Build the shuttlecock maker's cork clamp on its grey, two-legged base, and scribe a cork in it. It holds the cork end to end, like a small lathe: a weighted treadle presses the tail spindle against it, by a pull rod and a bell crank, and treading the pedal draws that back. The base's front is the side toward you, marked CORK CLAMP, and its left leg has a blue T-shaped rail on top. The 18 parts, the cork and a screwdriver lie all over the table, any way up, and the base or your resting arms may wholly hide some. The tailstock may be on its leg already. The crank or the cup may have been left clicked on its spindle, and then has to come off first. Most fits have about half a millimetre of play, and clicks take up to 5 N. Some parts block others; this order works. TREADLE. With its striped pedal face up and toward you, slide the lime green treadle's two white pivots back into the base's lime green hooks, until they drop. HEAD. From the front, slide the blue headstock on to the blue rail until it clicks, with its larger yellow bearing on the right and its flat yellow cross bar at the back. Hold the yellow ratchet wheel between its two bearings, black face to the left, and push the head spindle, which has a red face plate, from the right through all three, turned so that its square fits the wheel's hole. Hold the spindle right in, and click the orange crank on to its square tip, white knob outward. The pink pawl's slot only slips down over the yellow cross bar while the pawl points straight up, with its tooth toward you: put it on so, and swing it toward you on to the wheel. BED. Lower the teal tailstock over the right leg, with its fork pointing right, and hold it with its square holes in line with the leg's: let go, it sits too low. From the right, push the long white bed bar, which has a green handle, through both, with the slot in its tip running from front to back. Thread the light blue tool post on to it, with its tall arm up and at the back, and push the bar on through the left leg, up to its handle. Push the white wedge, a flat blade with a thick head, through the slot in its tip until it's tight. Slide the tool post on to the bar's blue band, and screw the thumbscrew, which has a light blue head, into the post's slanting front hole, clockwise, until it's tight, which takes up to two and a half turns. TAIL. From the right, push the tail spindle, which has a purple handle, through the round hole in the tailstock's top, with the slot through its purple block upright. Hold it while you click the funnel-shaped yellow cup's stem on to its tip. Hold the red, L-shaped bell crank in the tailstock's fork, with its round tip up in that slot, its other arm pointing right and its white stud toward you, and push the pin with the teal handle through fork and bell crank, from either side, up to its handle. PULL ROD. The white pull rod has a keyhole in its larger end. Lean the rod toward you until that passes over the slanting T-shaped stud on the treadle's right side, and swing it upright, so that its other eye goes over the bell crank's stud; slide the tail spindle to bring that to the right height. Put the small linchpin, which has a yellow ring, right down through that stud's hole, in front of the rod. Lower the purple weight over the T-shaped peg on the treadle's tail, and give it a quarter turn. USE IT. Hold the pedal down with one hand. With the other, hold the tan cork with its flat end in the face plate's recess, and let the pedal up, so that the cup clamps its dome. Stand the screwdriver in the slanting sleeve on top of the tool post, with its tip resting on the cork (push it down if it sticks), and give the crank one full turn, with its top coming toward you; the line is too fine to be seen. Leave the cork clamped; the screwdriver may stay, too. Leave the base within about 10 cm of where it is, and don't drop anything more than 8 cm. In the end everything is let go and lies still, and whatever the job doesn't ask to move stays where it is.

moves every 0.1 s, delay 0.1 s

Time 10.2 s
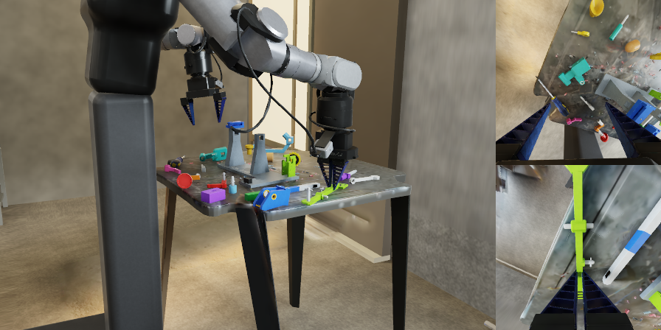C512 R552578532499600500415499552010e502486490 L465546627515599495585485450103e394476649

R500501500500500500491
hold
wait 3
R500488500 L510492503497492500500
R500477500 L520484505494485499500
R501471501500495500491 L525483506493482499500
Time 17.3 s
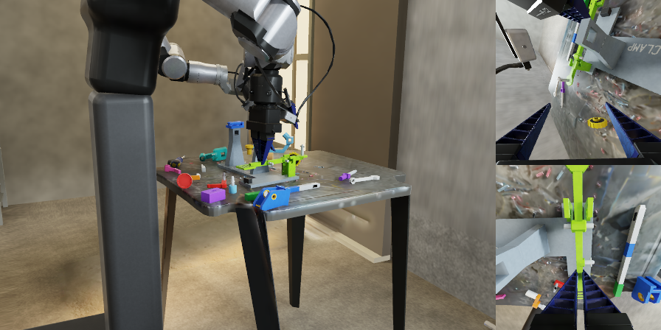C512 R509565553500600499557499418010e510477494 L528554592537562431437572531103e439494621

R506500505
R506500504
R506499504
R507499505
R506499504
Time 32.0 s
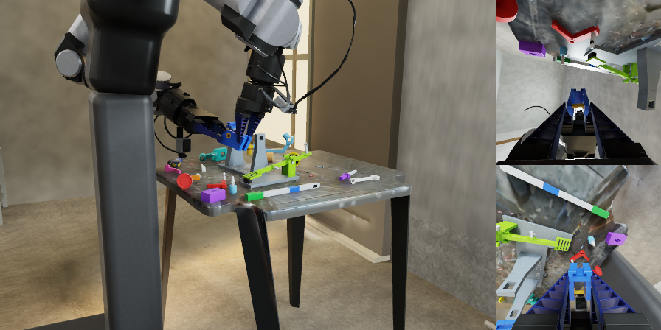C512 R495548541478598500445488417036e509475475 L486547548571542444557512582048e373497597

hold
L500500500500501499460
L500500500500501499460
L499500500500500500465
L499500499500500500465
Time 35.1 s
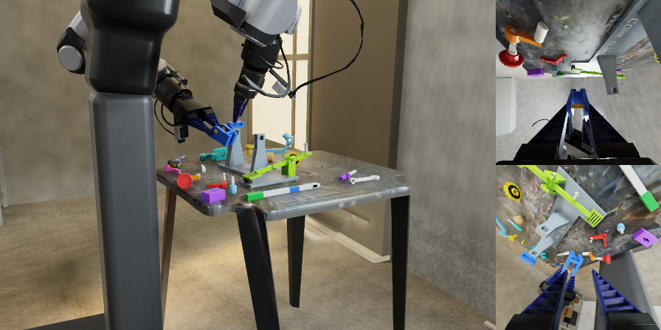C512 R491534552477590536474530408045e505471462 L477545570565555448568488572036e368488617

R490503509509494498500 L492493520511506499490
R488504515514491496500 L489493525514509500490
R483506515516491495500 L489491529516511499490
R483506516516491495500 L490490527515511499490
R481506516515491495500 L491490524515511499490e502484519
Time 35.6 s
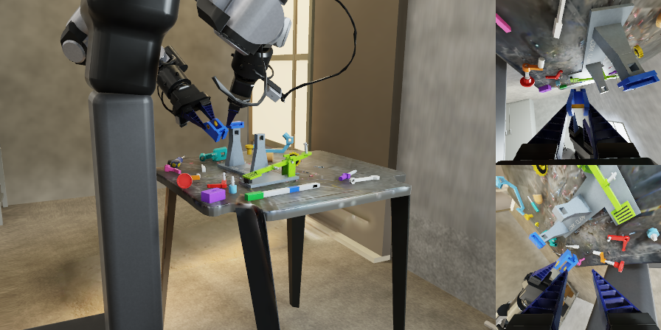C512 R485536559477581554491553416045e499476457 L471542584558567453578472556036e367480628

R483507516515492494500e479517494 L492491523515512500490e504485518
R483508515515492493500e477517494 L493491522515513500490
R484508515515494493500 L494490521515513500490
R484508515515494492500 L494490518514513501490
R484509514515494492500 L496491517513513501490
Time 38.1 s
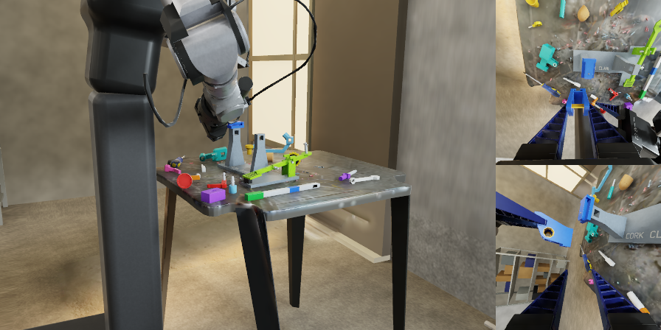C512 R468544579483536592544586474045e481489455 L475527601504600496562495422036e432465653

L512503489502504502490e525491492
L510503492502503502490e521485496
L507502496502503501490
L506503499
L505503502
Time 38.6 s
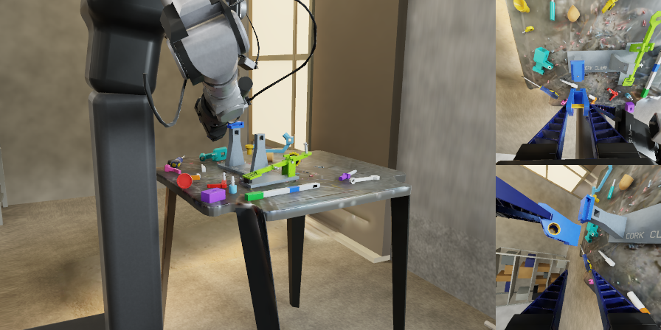C512 R468544579483536592544586474045e481489455 L480529597500600499556499417036e443461649

L504503503e504485503
L504503503e504483504
L504503506
L503503503
L502502502
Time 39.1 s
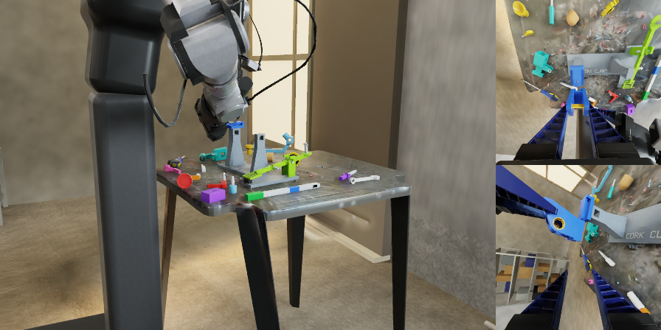C512 R468544579483536592544586474045e481489455 L483530598500600499556499417036e444457650

L501502501
Le502494501
Le502494501
hold
hold
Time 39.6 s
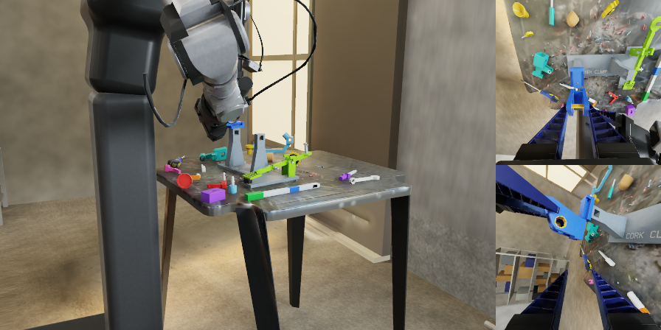C512 R468544579483536592544586474045e481489455 L483530599500600499556499417036e445456650

hold
hold
hold
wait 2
L502500502
L504500503
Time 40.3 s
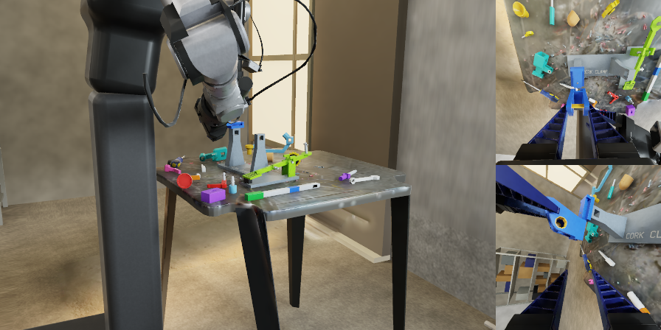C512 R468544579483536592544586474045e481489455 L483530599500600499556499417036e445456650

L503500503
L503500502
L504500503
L503500502e502493501
L502500501e502493501
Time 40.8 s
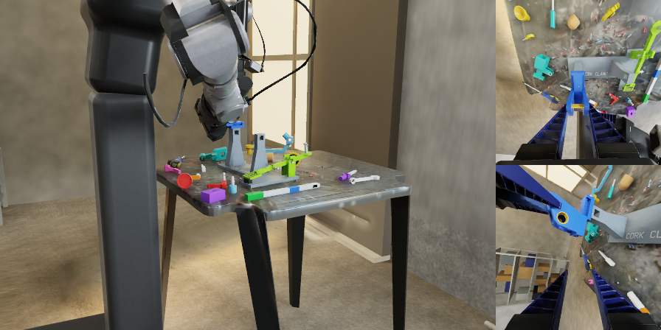C512 R468544579483536592544586474045e481489455 L485531600500600499556499417036e445456650

hold
hold
hold
L504500503500499500490
L508500505
L510500507
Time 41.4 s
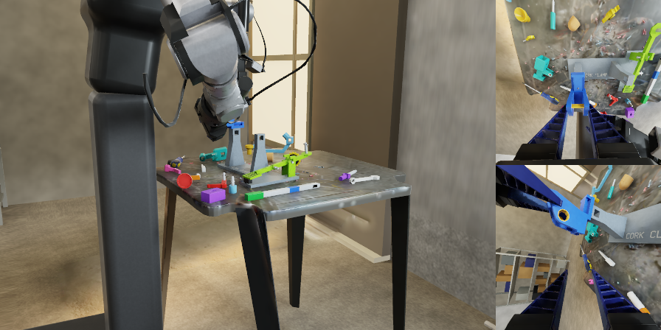C512 R468544579483536592544586474045e481489455 L486531601500600499557499418036e446454650

L509500506
L508500506
L507500505
L506500504
L503500502
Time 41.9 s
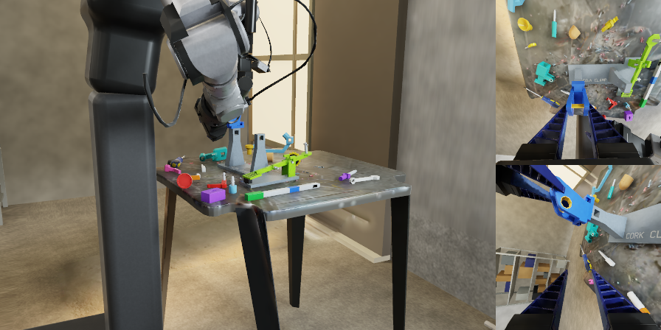C512 R468544579483536592544586474045e481489455 L491531604500600499557499418036e446454650

L502500501
L503500502
L504500503
L504500503
L503500502
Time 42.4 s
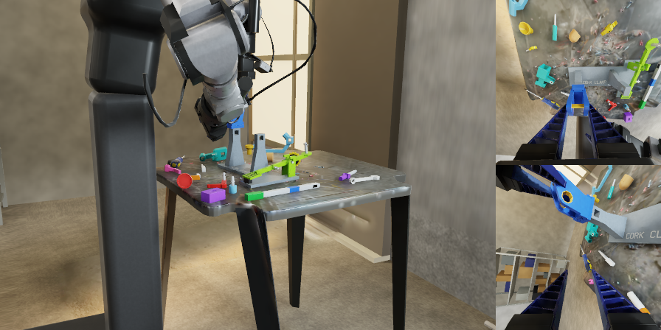C512 R468544579483536592544586474045e481489455 L492531605500600499557499418036e447453650

hold
hold
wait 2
L501499500500500500514
L501499500500500500510
L500499500500500500508
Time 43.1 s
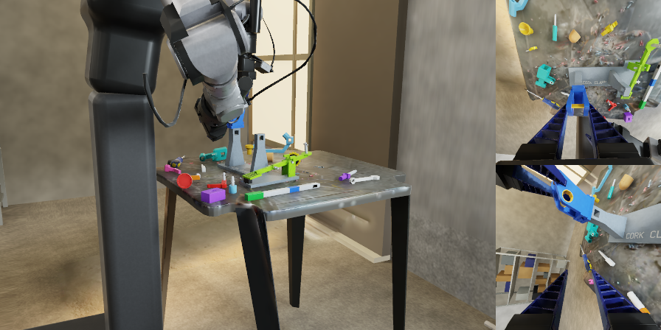C512 R468544579483536592544586474045e481488454 L493531606500600499557499418041e447453649

L498501499
L498501499
hold
R509500488498503501500 L499490500
R519500476495507502500 L499479500
R516500480496505501500 L502481500
R513498481497504500500 L500484497500502500493
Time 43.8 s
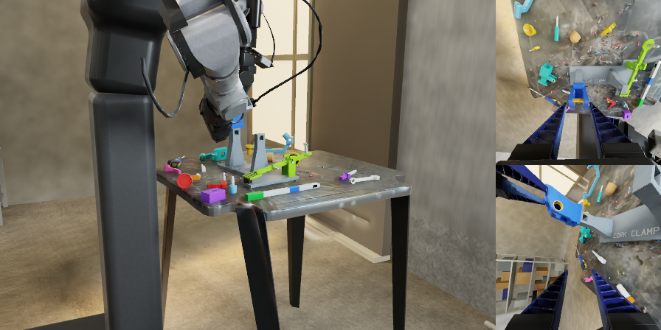C512 R472544573487540591541585468045e482484450 L493526606499600499557500418045e447451650

R518499475496505501500 L497482495499503501493
R522499472496506501500 L498478494499504500495
R515498482498504501500 L499485496e502485501
R515498481498504501500e491490487 L493499487498505501488e505492498
R519499475497505501500 L485510478498508503488
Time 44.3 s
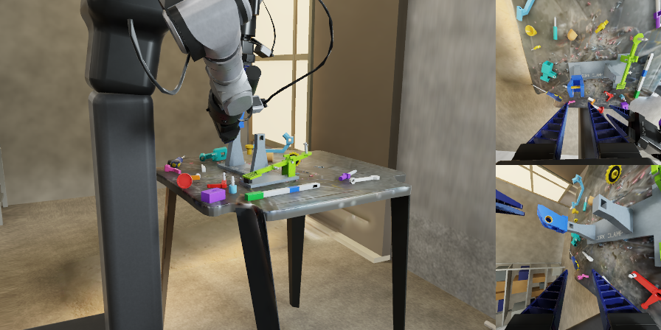C512 R480544562494545589536584460045e482477443 L491518603498600498552499415036e449447650

R523500471496506501500 L481514472497510504494
R514499481497504500500 L488510481498507503500
R514499482497504500500 L489514483498505502492
R517499477496506501500 L486519479498506502492
R521500473495507501500 L482523475497508503495
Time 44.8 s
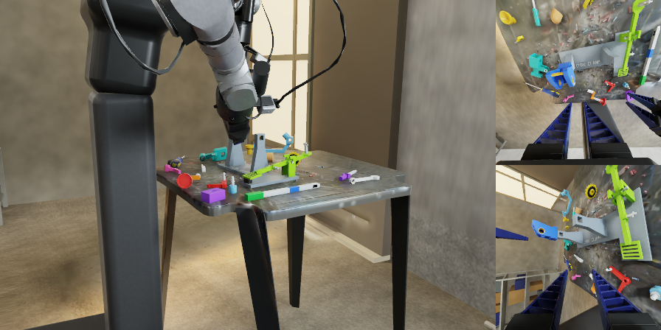C512 R489544550501551586531582451045e479470436 L484525592493600495541498409022e452450647

R513499483497505501500 L489515484498505502500
R506499494 L488516484499504502500
R500498499 L487521480498506502500
R500498500 L483525476497507503500
L489517485498504502500
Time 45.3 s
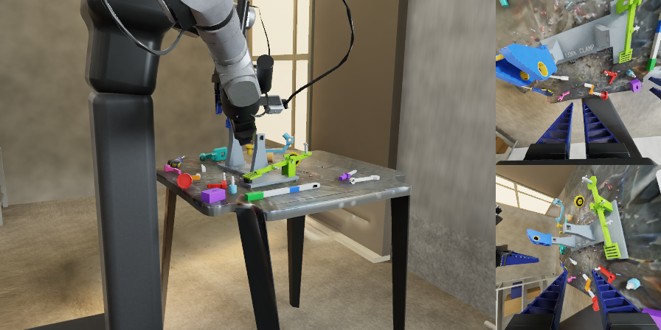C512 R494544544505554584527580446045e478465433 L477535582488599492530496405020e454458642

L489518486498504502500
L488523482498505501500
L484527478498506502500
L489518486498504502500
L490519487498504502500
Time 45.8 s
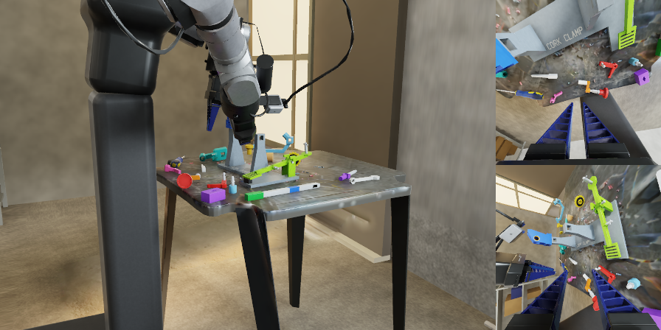C512 R494544544505554584527580447045e478465433 L471545574485598490522493403020e456465638

L489524484498505502500
L485527482498505502500
L490520488499503501500
L492517491498503502500
L494517492498503501500
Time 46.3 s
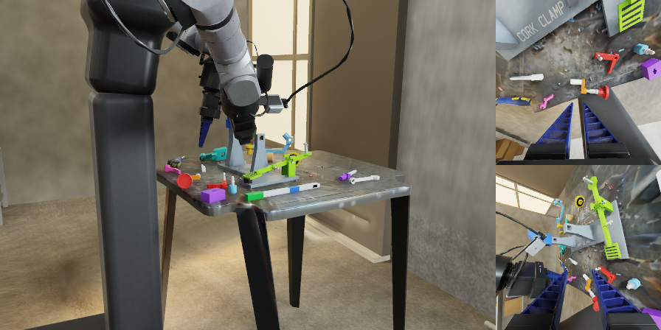C512 R494544544505554584527580447045e478465433 L466556566481597488514490401020e456473632

L494516494499502501500
L494513494499502501500
L496511495
L497509496499502501500
L498507497
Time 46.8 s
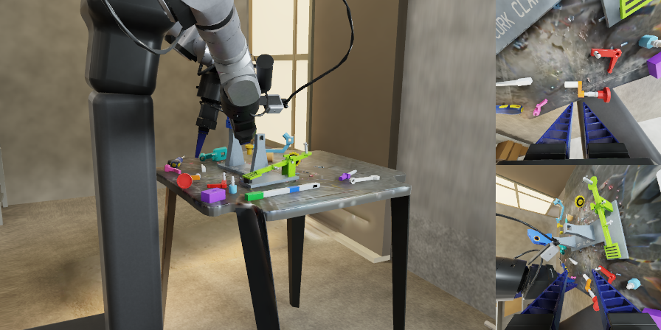C512 R494544544505554584527580447045e478465433 L463563563479597487510488401020e455476629

L498505498
L498505498
L498505498500501500500
L498506497
L498505498
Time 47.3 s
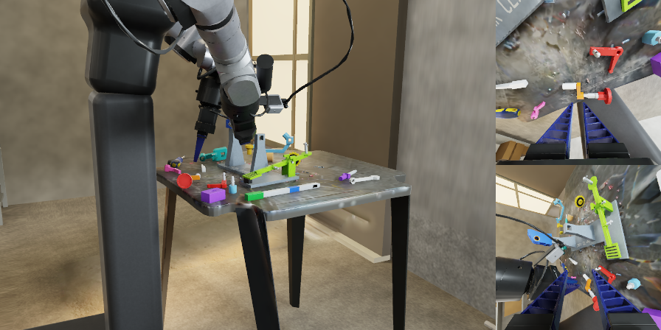C512 R494544544505554584527580447045e478465433 L462565562478597486509488401020e455478628

L499502499
hold
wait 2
L499507499
L497514498
L494517498
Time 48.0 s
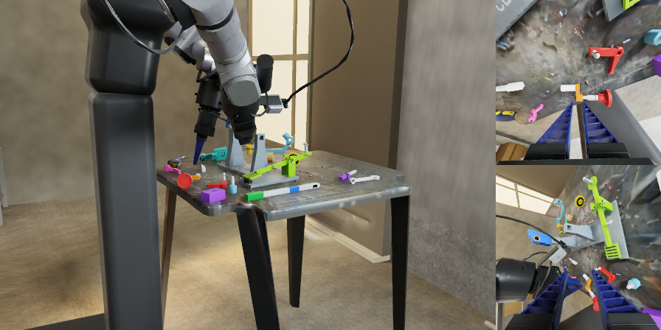C512 R494544544505554584527580447045e478465433 L462567561479597486508488401020e455479627

L495514498
L497511499
L498509499
L498508499
L498507499
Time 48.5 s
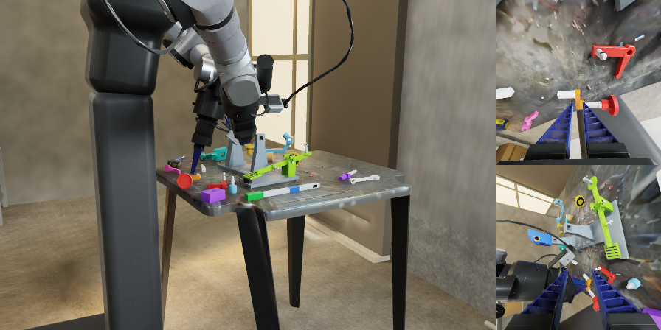C512 R494544544505554584527580447045e478465433 L460573560478597486508488401020e453482625

L499506500
L499504500
L499504499
L499505499
L499505500
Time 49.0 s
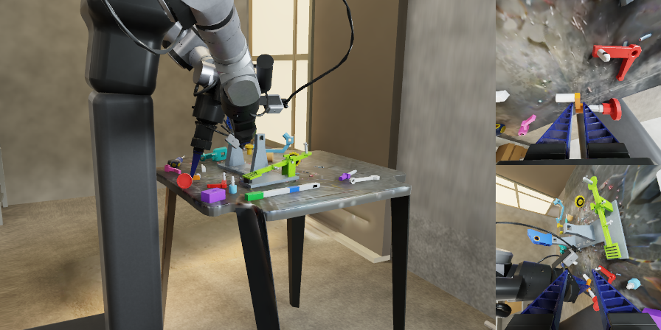C512 R494544544505554584527580447045e478465433 L460576560478597486509488401020e453483624

L499503500
hold
L500500500499500500480
L500500500499500500480
L499500500500500500493
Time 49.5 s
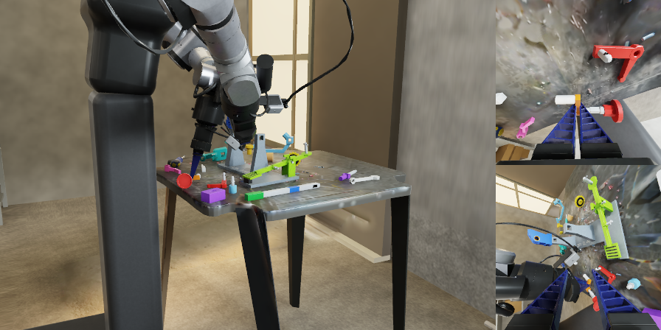C512 R494544544505554584527580447045e478465433 L459577560478597486508488401008e452484624

L499500500500500500493
L499500500500500500493
hold
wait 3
R486505498499500505500 L500491500
R471510497497500509500 L500482500
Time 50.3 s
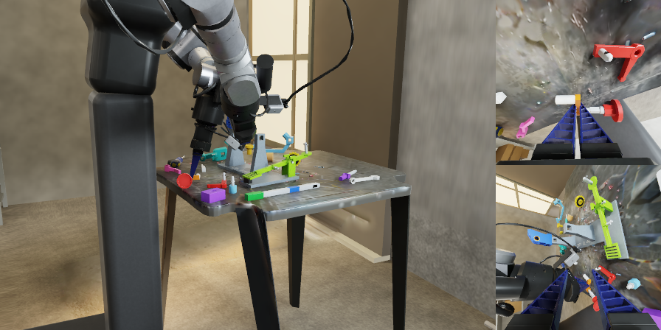C512 R493544544505554584526580446045e479465433 L459577560478597486509488401008e452483624

R472509497497499508500 L502482499
R473510495496500509500 L500478504
R470513491494502511500 L498472510500500499493
R470512491494501510500 L499473510
R478511492494503509505 L498473513501499498493
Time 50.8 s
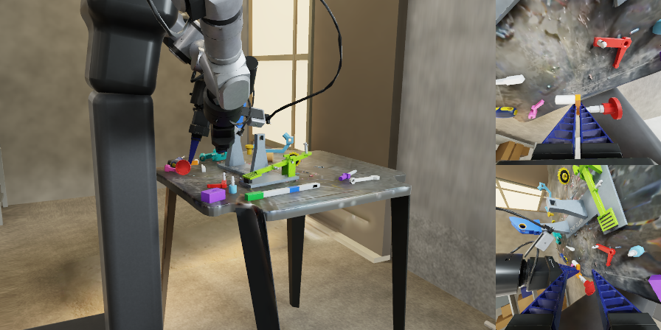C512 R480550541497560580511580441045e484462435 L458567562479597487509488401008e453479629

R483512491493505508505e464516490 L499471518501498497493
R482513490491506508500e455519488 L500470520501499497493e489486522
R492507493495505505500 L500481512e492494512
R495506495496505504500 L504482511501498497493
R495510492494507505500 L508476517502497496493
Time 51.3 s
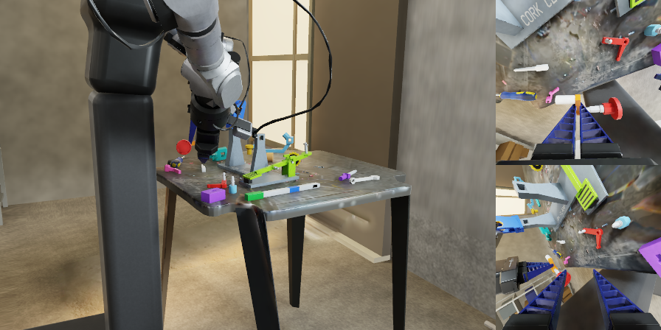C512 R471555537493568573495573432049e473467432 L458554571483598488511490401008e450472639

R493511491494509506500 L512471520502497495493
R496507494496506503500 L508482512501499496493
R499505496497507503500 L516487509502498495493
R502506496496510504500 L526486511504496493493
R502508494495511504500 L532483513505495491493
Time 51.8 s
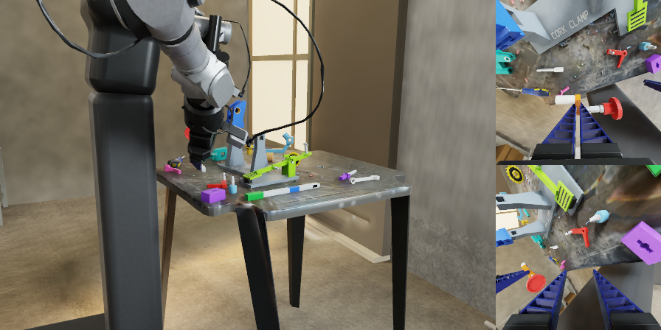C512 R469559534497573568479566428049e463470432 L464544579491599492516493401008e449466643

R505505497497512503500 L532495502504495492493
R508502499499513503500 L533507491503496493493
R509501499500513503500 L532513487503496493493e514514480
R510499501501512502500 L526517485502497495493e512517479
R510497503502512502500 L518521480501498497493
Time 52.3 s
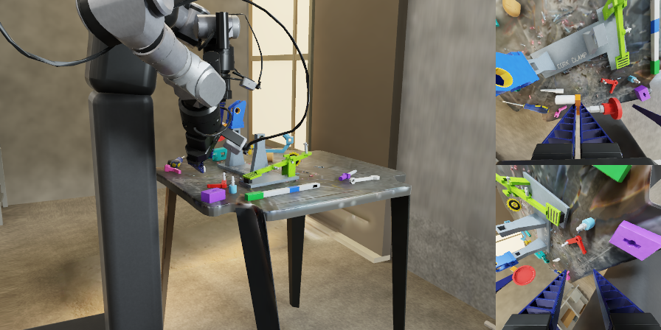C512 R472561533507576565460562433049e451473433 L480545577506600498523497403008e454466638

R511496505503512502500 L516523478501498498493
R507498503502508501500 L509514486
R508493506504510501500e482503505 L503505496
R512486511508514503500
R512482514510514504500
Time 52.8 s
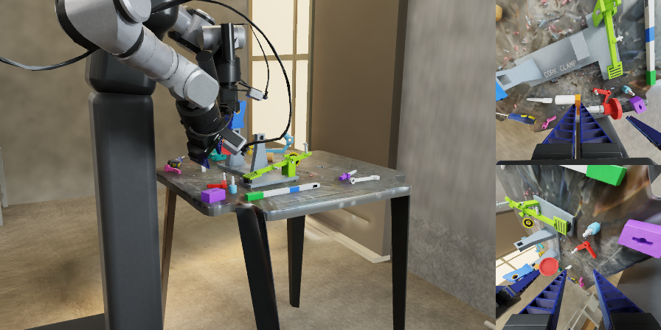C512 R477558536518571568445565447049e442475435 L485552570508600499524497403008e458471630

R509484512510511504500
R506487510508508503500
R503491506506506502500e493500502
R502492506505505502500
R502494504504504502500
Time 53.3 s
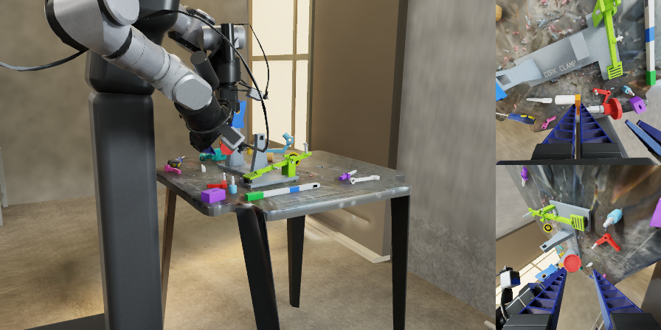C512 R481550542526562574435568467049e438475436 L485552570508600499525497403009e458471630

R502494504504503502500
R501496503503502502500
R501497502502502501500
R501497502502502501500
R500497503502502501500
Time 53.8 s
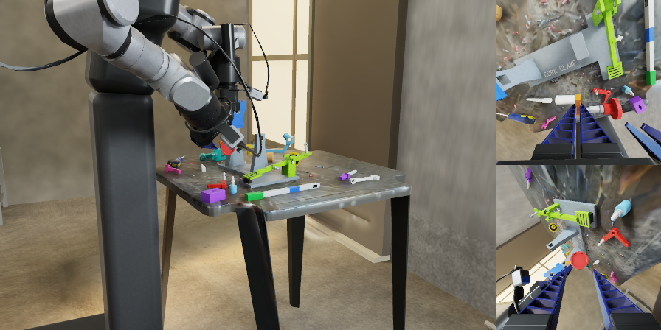C512 R482548544528558577432568474049e438475436 L485552570508600499525497403009e458472630

R500497503502502501500
R500498501
hold
hold
hold
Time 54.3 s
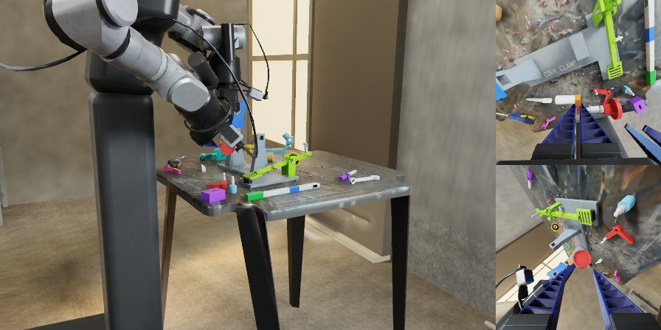C512 R482546545529556577431568477049e438476436 L485552570508600499525497403009e458472630

R501506504503500501500
R503512509506500502500
R504516510505499501500
R503513510503499501500
R502509507
R502506506
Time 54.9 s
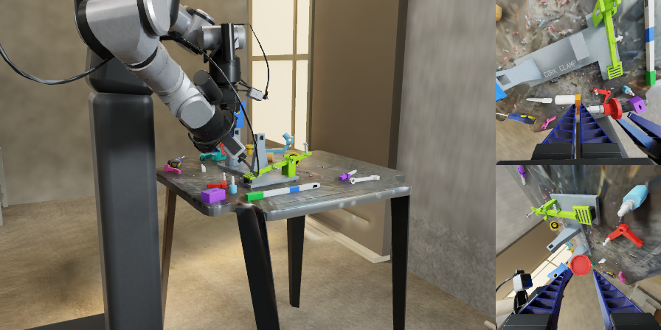C512 R484551549528551582429568482049e450479437 L485552570508600499525497403009e458472630

R502505506
R503505506
R503505505
R503503503
R502504503
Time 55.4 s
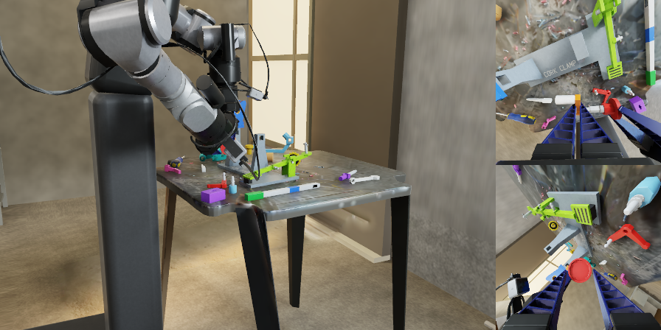C512 R484553552528550582428567483049e449482439 L485552570508600499525497403009e458472630

R503504504
R502503503
R501502501
R501502500
R501502500500500499460
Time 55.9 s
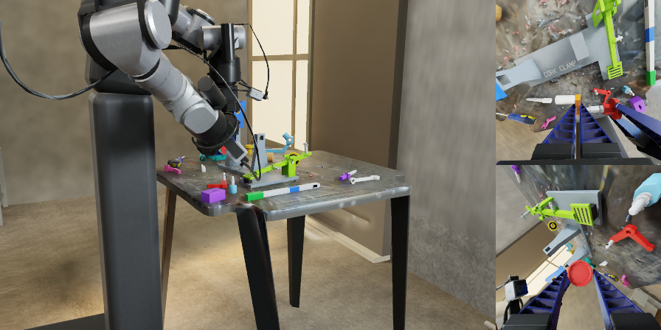C512 R485554553528550582428568483049e449484440 L485552570508600499525497403009e458472630

R501501500500500499460
R500501499500500500461
R500501499500500500460
R500501499500500500460
hold
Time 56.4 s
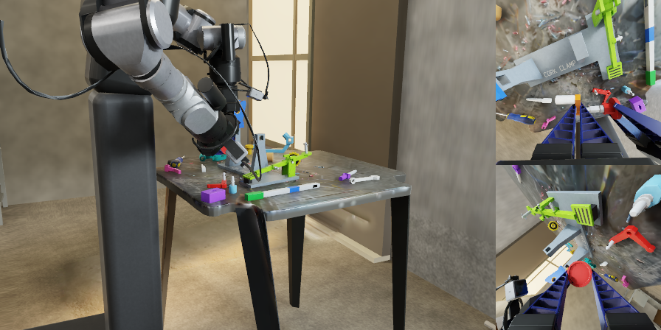C512 R485554553528550582429568483041e450484440 L485552570508600499525497403009e458472630

hold
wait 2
L500500500502499500493
L500500500504498501493
R501500498 L499500503503499501493
R502500496 L499499505
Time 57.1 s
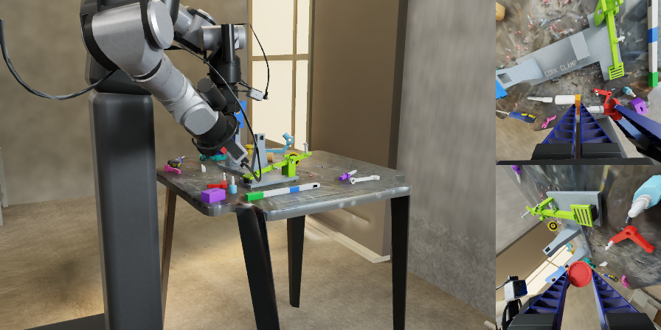C512 R485554553528550582429568483041e450483440 L485552570508600502526500403009e459472629

R502500495 L498500507
R501500496 L498500506
L499500502
hold
R500498501
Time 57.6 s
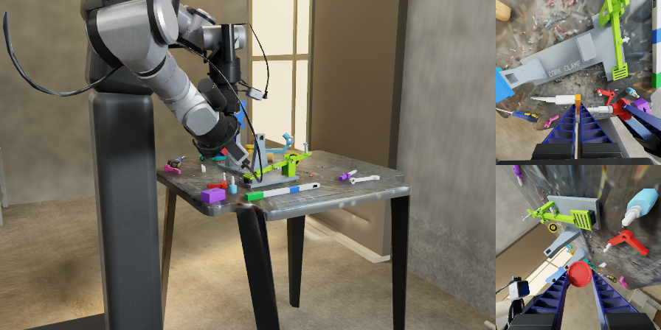C512 R486554551528550582429568483041e453482439 L485552572508600503526501404009e458471630

R500498501
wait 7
R501500498 L499500502
R501500496 L499500504
R501501495 L498500505
R501501495 L498500505
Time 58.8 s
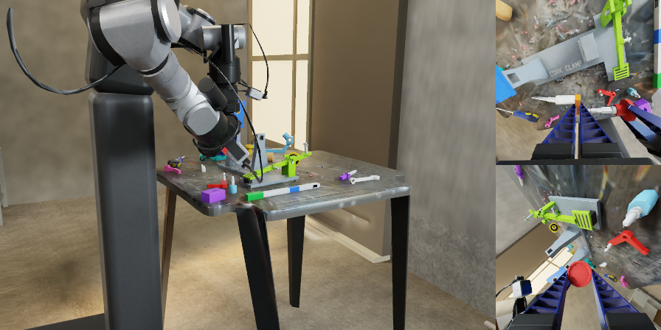C512 R486554550528550582429568483041e454481438 L485552573507600503527501404009e458471630

R501501497 L499500502
R500502499
hold
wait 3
R502487510497495504490 L497483509499496499493
R503474521495491509490 L494466519498493499493
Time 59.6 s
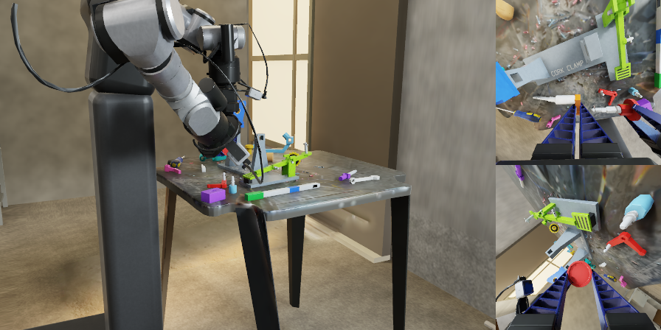C512 R486554550526552582428566481041e456481439 L484551575507600503528501404009e456470633

R511457532496491509490 L495458529497489499493
R512455536495490509490 L496456533496486499493
R515453541496489508490 L498461538495484499493
R516456543496488507490 L499466539495483499493
R518471539496490506490 L500476534495484500493
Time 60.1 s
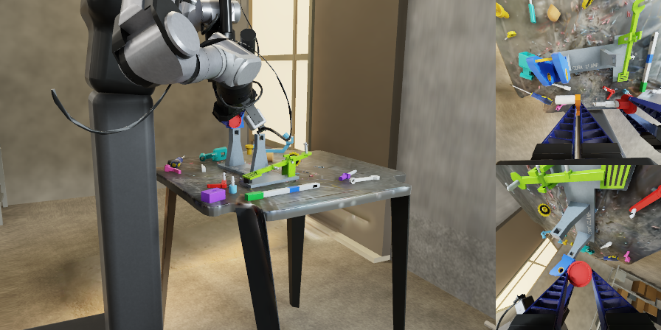C512 R489535567499562578421548461041e463491450 L481531591507600497549494413009e446458649

R521486533496492506490 L502484528496487500493
R520494529495492507490 L501488526497488500493
R513497517497495504490 L503489530496485500493
R506500505 L504491534495483501493
R499502499 L503495524497488500493
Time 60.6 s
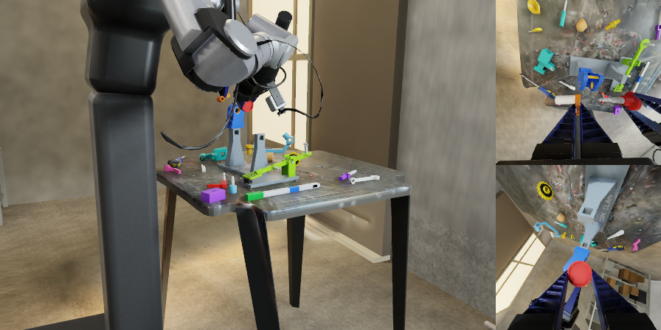C512 R497528581483566574423538449041e486493468 L481523606508599491570488430009e431449658

L504499523497488501493
L504500529495484502493
L507503536495481502493
L507506534495481502493
L507510531495481503493
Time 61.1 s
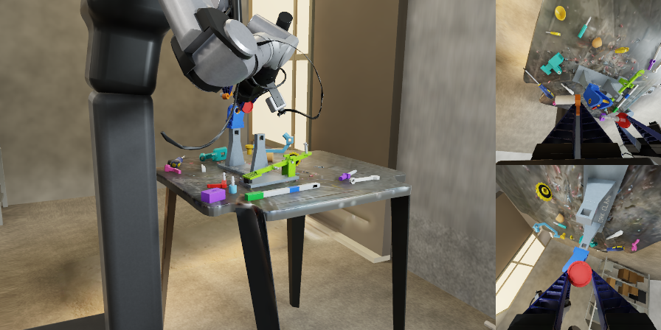C512 R497528580483566573423537449041e486493468 L484523620508599485587485452009e422446661

L507514531494481503493
L508519528494481503493
L508522527495481503493
L509527521495483504493e504522496
L508531518495483504493e507525494
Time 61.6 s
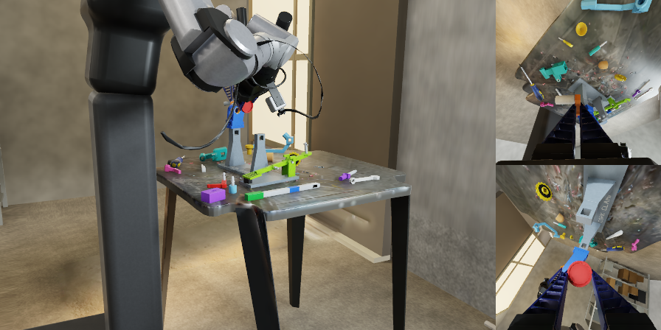C512 R497528580483566573423537449041e486493468 L488532634509597478598487484009e420449661

L506522512496488503493
L505523510497490503493
L508530506497489503493
L507534506497488503493
L506534504497490503493
